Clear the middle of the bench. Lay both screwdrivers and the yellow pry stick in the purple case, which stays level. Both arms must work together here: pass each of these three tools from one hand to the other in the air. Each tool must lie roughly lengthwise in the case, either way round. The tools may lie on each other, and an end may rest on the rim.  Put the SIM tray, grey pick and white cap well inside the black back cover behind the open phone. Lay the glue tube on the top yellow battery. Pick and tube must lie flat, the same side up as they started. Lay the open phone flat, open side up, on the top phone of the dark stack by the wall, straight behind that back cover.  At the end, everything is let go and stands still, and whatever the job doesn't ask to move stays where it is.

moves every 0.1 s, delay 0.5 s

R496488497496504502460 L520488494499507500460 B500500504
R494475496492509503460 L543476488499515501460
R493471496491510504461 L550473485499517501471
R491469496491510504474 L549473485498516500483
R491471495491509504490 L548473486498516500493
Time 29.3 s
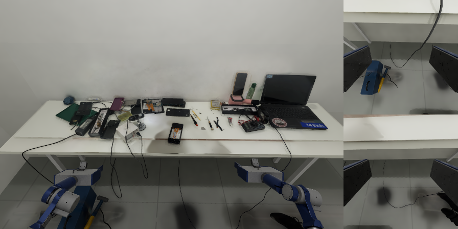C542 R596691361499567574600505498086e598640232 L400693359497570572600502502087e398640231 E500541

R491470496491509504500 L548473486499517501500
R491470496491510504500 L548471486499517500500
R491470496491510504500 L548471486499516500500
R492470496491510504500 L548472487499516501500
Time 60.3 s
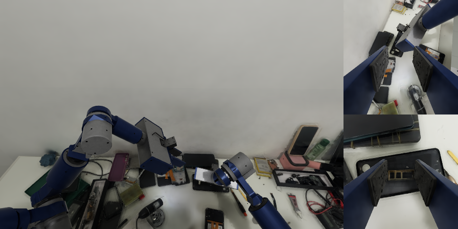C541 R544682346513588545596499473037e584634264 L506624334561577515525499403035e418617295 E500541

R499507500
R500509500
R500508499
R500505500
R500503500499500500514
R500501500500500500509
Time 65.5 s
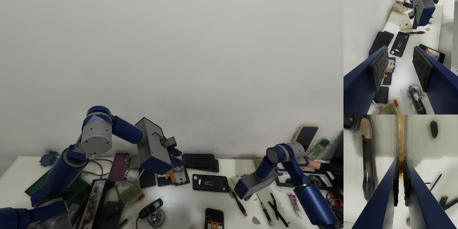C541 R580690328501600500592499538005e609632267 L506624334561577515525499403035e418617295 E500541

R500484501
R500479500
R487473501500492500496
R475469500500484500496
R483481501500490501496
R496496501
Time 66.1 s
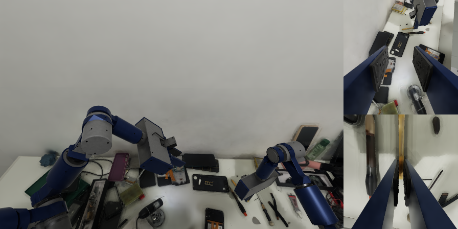C541 R580688326501600499592499539005e609631267 L506624334561577515525499403035e418617295 E500541

hold
hold
hold
R496500500500497500496e498499502
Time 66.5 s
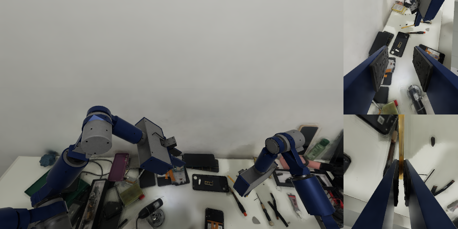C541 R574677327501600500586500550005e608629273 L506624334561577515525499403035e418617295 E500541

R485499501500489500496e492498506
R472497502499479501496e485497511
R462495502499471502496e479495514
R456493501500466501496e476493516
R454491501501465501496e475492517
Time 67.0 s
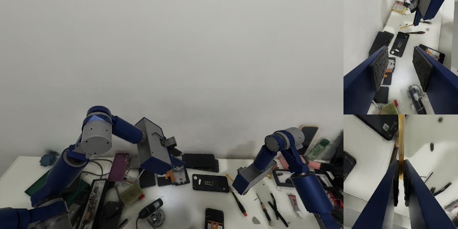C541 R573676328500600500586500552005e606628275 L506624334561577515525499403035e418617295 E500541

R456490501501465500496e475491516
R462490500502469499496e477491514
R471492499502476500496e483493510
R483495500501486500496e490495506
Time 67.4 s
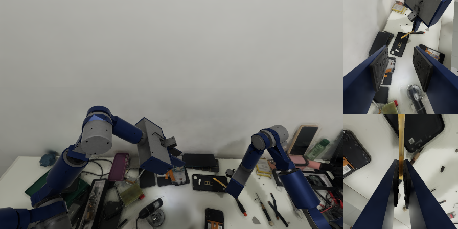C541 R561675327499600498562502579005e600627279 L506624334561577515525499403035e418617295 E500541

R494498500500495500496e495498503
hold
hold
hold
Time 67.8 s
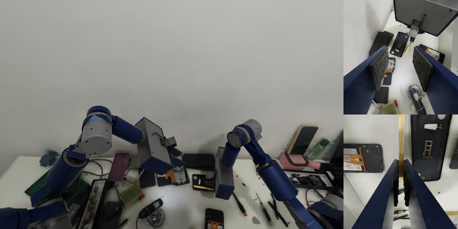C541 R544672328500600499517501599005e591624285 L506624334561577515525499403035e418617295 E500541

hold
L503505500500501500500e500501499
L510518500500505501500e501503496
L518535499500510501500e502506494
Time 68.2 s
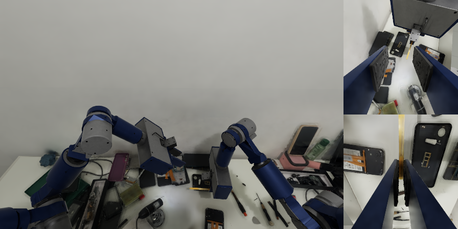C541 R541671328500600500508500600005e589623286 L506624334561577515525499403035e418617295 E500541

L523548498499513500500e502508491
L523558496499514500500e502508490
L520561495499513500500e502508490
L515557494499510499500e502508490
L510546494500507499500e501507491
L506527496500504499500e501504495
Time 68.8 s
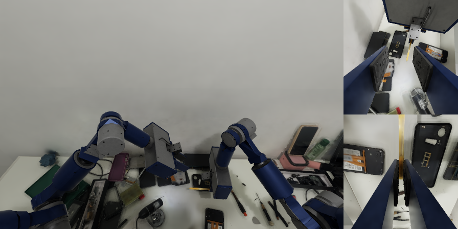C541 R541671328500600500508500600005e589623286 L512635334562578509514500401035e418619293 E500541

L502511498e501501498
L500502499
hold
hold
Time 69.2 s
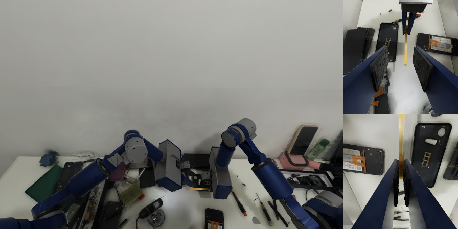C541 R541671328500600500508500600005e589623286 L519660332563578497496500400035e419622289 E500541

hold
L504504499
L508509497
L509510497
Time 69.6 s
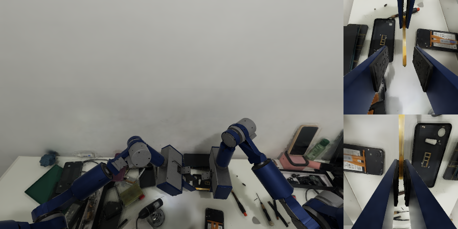C541 R541671328500600500508500600005e589623286 L521665331563577495493499400035e419623288 E500541

L509510497
L509510497
L509510496
L509510496e513502492
L504506498500501500465e510502493
L501501499500501500465
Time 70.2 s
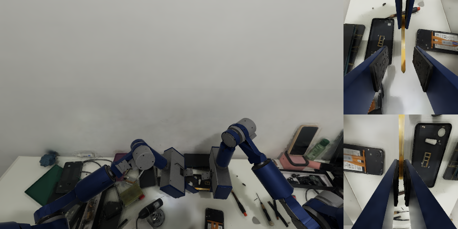C541 R541671328500600500508500600005e589623286 L524668330563577495494499400035e421624287 E500541

L501500500500500500489
hold
L500500500500500500495
L500500500500500500495
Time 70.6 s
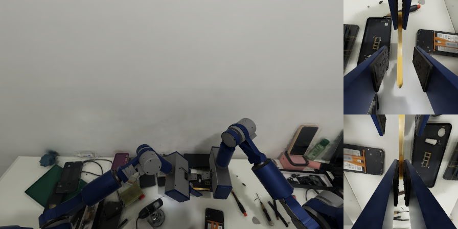C541 R541671328500600500508500600005e589623286 L527672329563577495493499400023e425624285 E500541

R500500500500500500514
R500500500500500500514
R500500500500500500505
hold
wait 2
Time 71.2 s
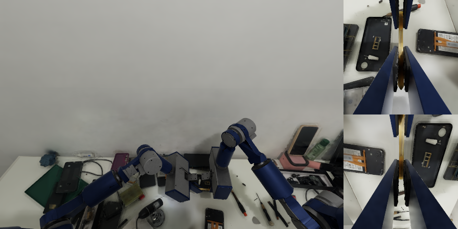C541 R541671328500600500508500600009e589623286 L527672329563577495493499400005e426625284 E500541

R500483500 L490490500
R500466500 L480481501
R507463500500500500516 L474478502
R515465499500500500516 L468479503
R510480500500500500505 L481489502
R503496500 L496497501
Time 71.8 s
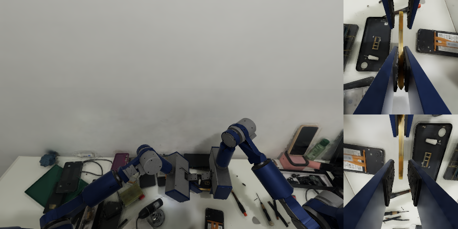C541 R541670327501600499508501600018e588622287 L527671328564577495492499400005e425625284 E500541

R500500500
hold
hold
hold
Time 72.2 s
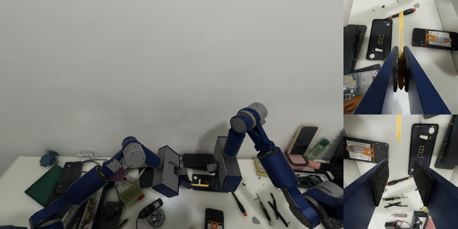C541 R544655328501600500508500600034e588618292 L517662329564577495492500400005e418625285 E500541

L499501502500499500496e500501499
L496502508500494500496e500503495
L492503517499488500496e501507490
L486505524499483500496e501509485
L479507530499478500496e501512480
L471509534498473500496e501513476
L462511535498470500496e501513473
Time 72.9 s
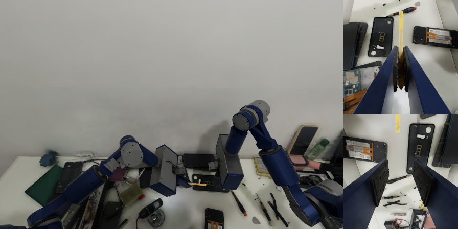C541 R545654328500600500508500600034e589617293 L515663330563577496494500400005e417626285 E500541

L452513536498467500496e501513470
L442513533498465500496e502513468
L433514528499465500496e502511467
L426515523499465501496e501510467
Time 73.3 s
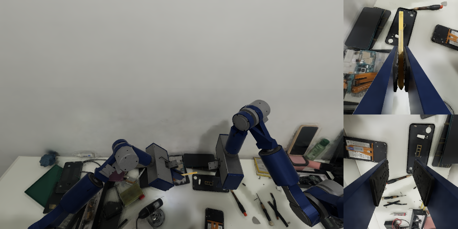C541 R545654328500600500508500600034e589617293 L507665342562577513524498403005e417630278 E500541

L422514515500466502495e502508468
L423511508501468502496e502506469
L426509501501471502495e501504472
L433507496501475502496e501503476
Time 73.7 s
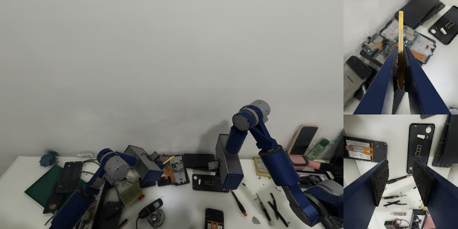C541 R545654328500600500508500600034e589617293 L484670357548578540569495428005e418636265 E500541

L445505494501480502496e501502480
L460502494501486502495e501501485
L477501495501492502496e501500491
L491501498500497501496e500500496
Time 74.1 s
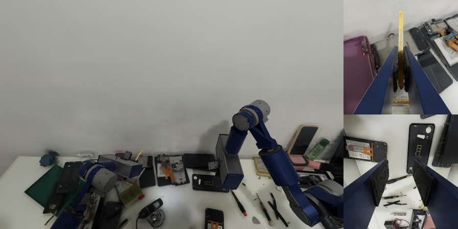C541 R545654328500600500508500600034e589617293 L451675363521578559595496470005e418639252 E500541

hold
hold
hold
hold
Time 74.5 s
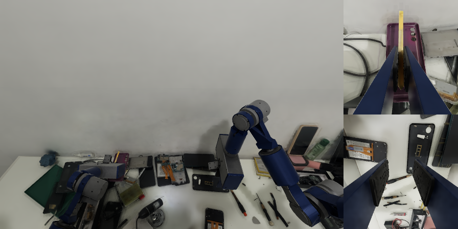C541 R545654328500600500508500600034e589617293 L430676361502577563600499497005e419640244 E500541

L503505500500499500495
L507510501500498500495
L507512501501498500496
L505508501
L502508500
L500509500
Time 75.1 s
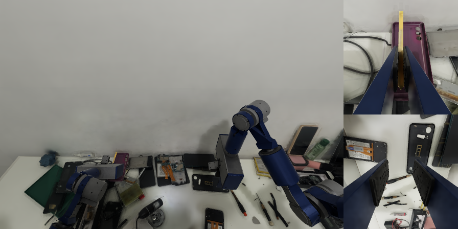C541 R545654328500600500508500600034e589617293 L429677360501577563600500499005e419640243 E500541

L500508500
L500506500
L499503499499499500514
L500501499499499500509
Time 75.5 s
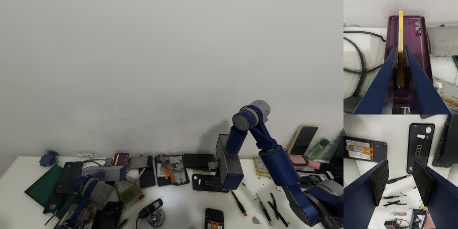C541 R545654328500600500508500600034e589617293 L431681361499577564600500501005e421639242 E500541

hold
L500502499
L500502499
L500502499
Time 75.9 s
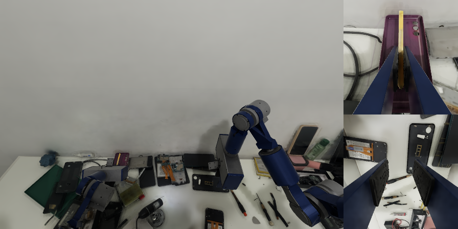C541 R545654328500600500508500600034e589617293 L432683362500576565600499501009e421639242 E500541

L500502499
L499487498
L499471498
L512467496500508500519
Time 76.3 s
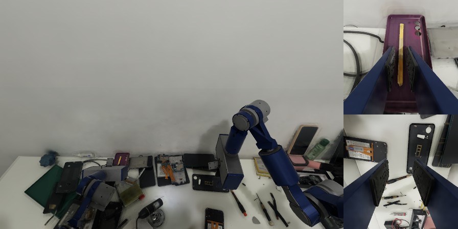C541 R545654328500600500508500600034e589617293 L432683362499576565600500502015e421639242 E500541

L525468493500517500519
L517482496500510499506
L504496499
hold
hold
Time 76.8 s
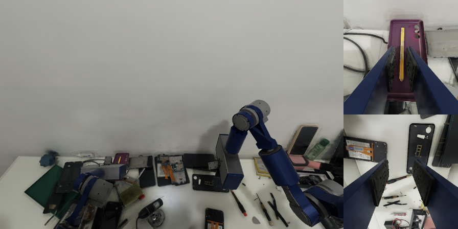C541 R545654328500600500508500600034e589617293 L432676360500577563600499500021e422639243 E500541

hold
R500503500500503501500e501503497
R500510498501510504500e503512488
R502519496502519507500e506522475
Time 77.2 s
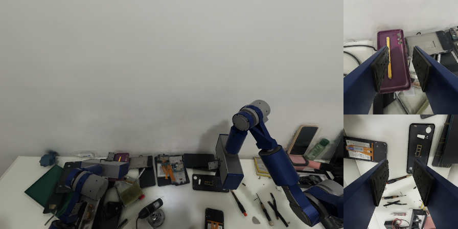C541 R545654328500600500508500600034e589617292 L438669359509577563599499488034e420639245 E500541

R506527495502528509500e509529463
R513533492502534510500e511532452
R523535489502538509500e513531444
R533533488502540507500e513527439
R540530485503539504500e512521438
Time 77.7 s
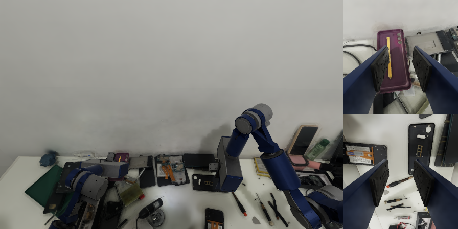C541 R544657328496600502519499598034e590621288 L438669359509577563599499488034e420639245 E500541

R542526482503536502500e512515441
R540518483503530500500e511508449
R533511487503522499500e509504462
R520507490502512499500e505502475
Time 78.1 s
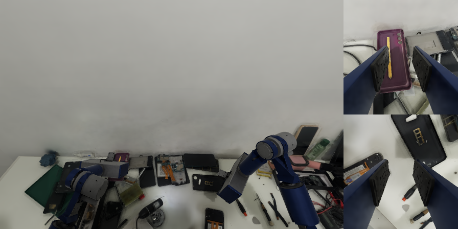C541 R551670325485598511567501574034e594633268 L438669359509577563599499488034e420639245 E500541

R508503496501504500500e502500490
R501501499
hold
hold
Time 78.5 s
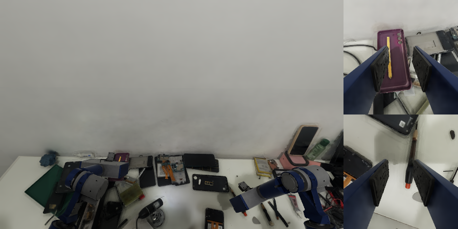C541 R568679318492597522594501533034e599639246 L438669359509577563599499488034e420639245 E500541

hold
R501506500
R501512500
R501510500500500499500
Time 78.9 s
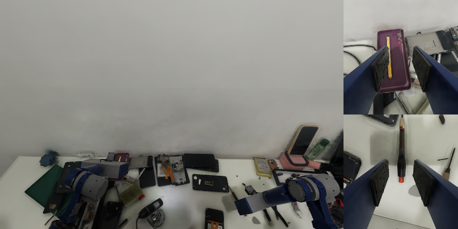C541 R572681316494597524597500526034e600639240 L438669359509577563599499488034e420639245 E500541

R501510500
R500512500
R500514499
R500508500
R500504500
R500504500
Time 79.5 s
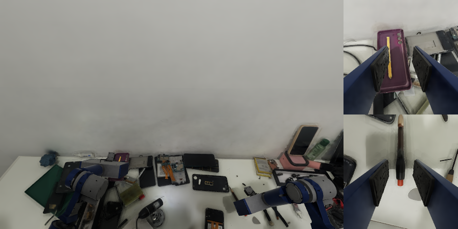C541 R572684317494597525597499525034e600639238 L438669359509577563599499488034e420639245 E500541

R500503500500500500473
R500501500500500500473
R500500500500500500491
R500500500500500500491
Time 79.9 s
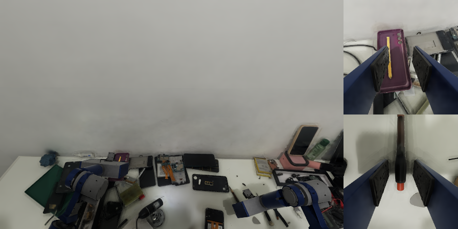C541 R572689317494597525597499525034e600639236 L438669359509577563599499488034e420639245 E500541

R500500500500500500491
R500495500
R500490500
R500483500
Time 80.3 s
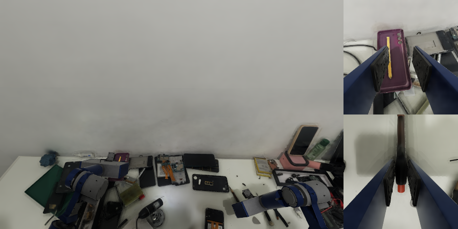C541 R572689317494597525597499525017e600639236 L438669359509577563599499488034e420639245 E500541

R500478501
R488473505500492500490
R476469509500484500490
R484481507500490500490
R496495503
hold
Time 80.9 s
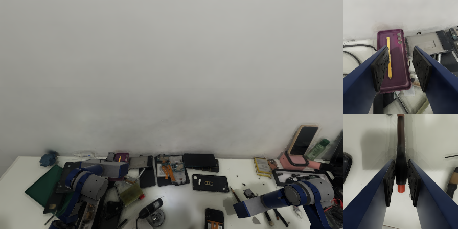C541 R572685316495597524597499526017e600639238 L438669359509577563599499488034e420639245 E500541

hold
hold
R497500501500497500490e501500501
R489500504500490501490e501499508
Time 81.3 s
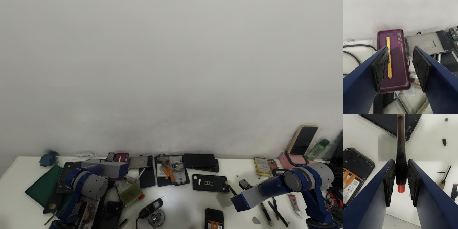C541 R566675319491597524592499539017e599639248 L438669359509577563599499488034e420639245 E500541

R480499509500482501490e500497517
R473498511499475501490e499494526
R469496512499469501490e499492532
R468495512500466501490e500490534
R470493512501466500490e500487535
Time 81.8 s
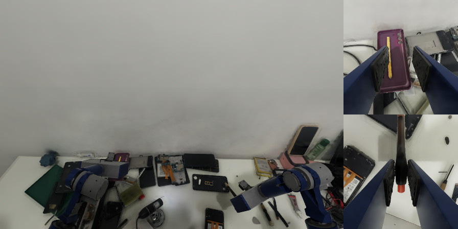C541 R565676319490597522590499543017e599638250 L438669359509577563599499488034e420639245 E500541

R473493509501467500490e500486533
R478493508501469500490e500486531
R483494506501474500490e500487525
R488495505501481500490e500489519
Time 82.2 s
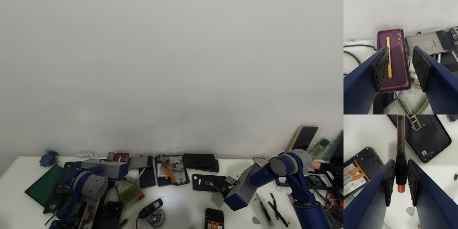C541 R553675323481597515565501576017e599636260 L438669359509577563599499488034e420639245 E500541

R494497502500489500490e500493511
R498498501500497500490e500497504
hold
hold
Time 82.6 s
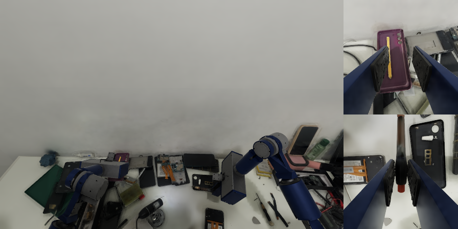C541 R543672327476597505522501598017e599630273 L438669359509577563599499488034e420639245 E500541

hold
hold
L505501501500503500500e499500502
L523502502499509500500e501499507
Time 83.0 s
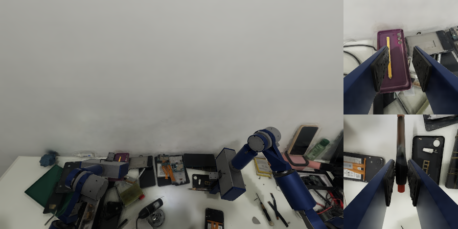C541 R540671328475597502508500600017e599628278 L438669359509577563599499488034e420639245 E500541

L545504502498517500500e503498515
L563504501497524499500e505496522
L576502497497530499500e507494527
L585499490498535500500e507492531
L587496483499538499500e508490534
L583494476500539499500e508488534
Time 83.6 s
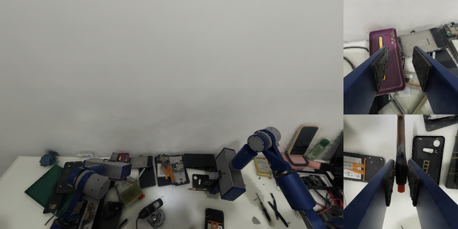C541 R540671328475597502508500600017e599628278 L445671359514578561598499478034e421639248 E500541

L577491470501539499500e509486534
L567488466501537498500e509485532
L555489465501534498500e508484529
L543490467502529498500e506485525
